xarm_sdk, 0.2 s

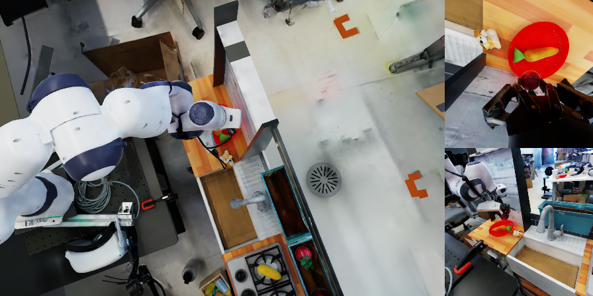R 642 99 199, 28 11 -95, -37 93 0, 50. Camera 534 -187 1388, 5 16 -99, 95 -31 0
arm.set_servo_cartesian([641.8, 98.6, 198.9, 180.0, 17.5, -158.2])
arm.set_gripper_position(488)

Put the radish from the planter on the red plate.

arm.set_servo_cartesian([644.9, 98.0, 177.1, 180.0, 17.7, -158.2])
arm.set_gripper_position(96)
